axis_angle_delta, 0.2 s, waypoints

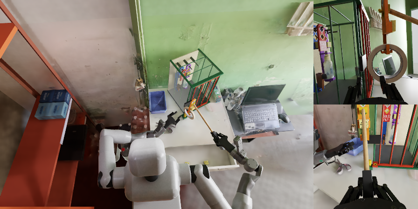R 248 -408 212, 81 57 -13, 58 -82 1, 18. L 438 -194 152, 54 -78 33, -82 -57 -1, 37. Camera -133 -25 1241, 52 -1 -85, -5 -100 -1

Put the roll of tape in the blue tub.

right position: -0.3 0.4 -0.2; rotation: -0.26 0.83 0.49 0.7; gripper: 0.0
left position: 0.0 -0.2 0.0; rotation: -0.74 0.05 0.67 0.4; gripper: 3.6
